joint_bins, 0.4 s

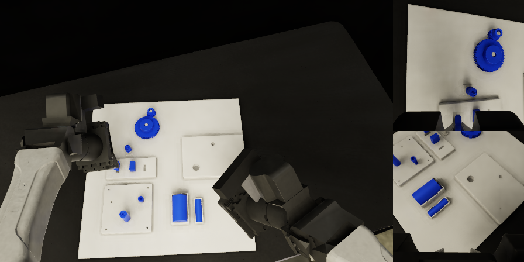R joints 19 72 46 -29 -10 -12, 268 -140 82, 49 34 -80, 56 -83 -1, 39. L joints -12 128 107 -47 15 -4, 459 102 45, 30 -33 -90, -23 -94 26, 7. Camera 146 -5 777, 42 -12 -90, -29 -96 0

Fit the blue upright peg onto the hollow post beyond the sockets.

127 128 128 127 127 127 136 128 128 129 128 128 128 0
